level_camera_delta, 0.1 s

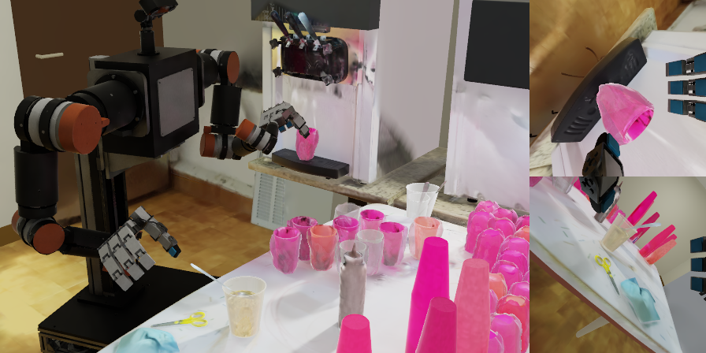R -255 724 1372, 74 62 -27, 35 -2 94, 141, tips -102 -34 150, -162 -199 128, -134 -218 125, -105 -237 123. L 131 653 2291, 53 82 22, -40 1 91, 103, tips -103 47 144, -133 168 143, -104 185 141, -73 195 139. Camera 862, 0 34 94, 100 0 0

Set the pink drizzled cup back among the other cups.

Rt500500500i500500500m499499499r500500500 L507508506500498500491t500502499i504493501m504493501r504493500
